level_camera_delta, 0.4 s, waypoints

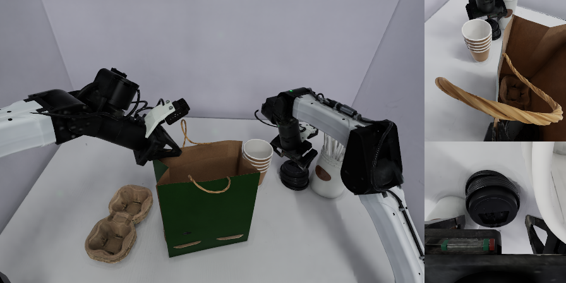R 277 600 602, 33 94 11, -60 12 79, 87. L -69 413 437, 73 63 26, 37 -5 -93, 2. Camera 676, 2 66 75, 100 -3 0

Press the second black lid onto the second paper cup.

R506516495495501499501 L500500500500500500499
